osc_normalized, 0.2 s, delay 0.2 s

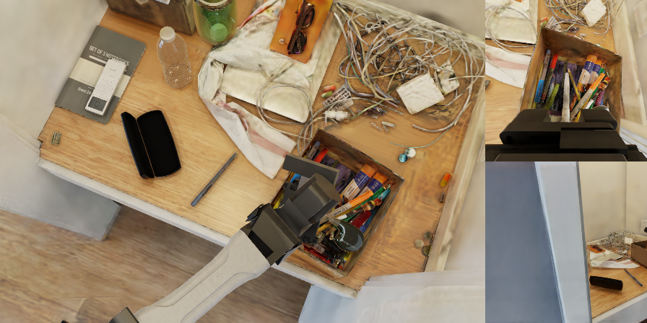R 520 -245 87, 48 -19 -85, 5 -97 24, 14. Camera 360 -186 1007, 23 11 -97, 45 -89 0

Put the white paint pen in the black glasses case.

[0.059, -0.009, 0.121, -0.014, -0.138, 0.008, 1.00]
